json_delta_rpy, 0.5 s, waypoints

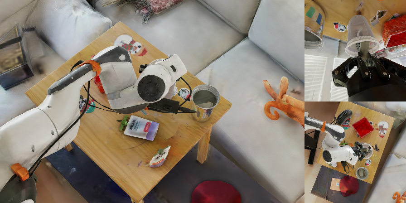R 755 -49 159, 62 30 -72, -37 93 6, 26. Camera 134 -441 1180, 42 29 -86, 57 -82 0

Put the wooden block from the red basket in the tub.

{"arm": {"position": {"x": 7.2, "y": -3.2, "z": -17.2}, "rotation": {"roll": 0.0, "pitch": -0.9, "yaw": 0.4}, "grip": 0.00}}
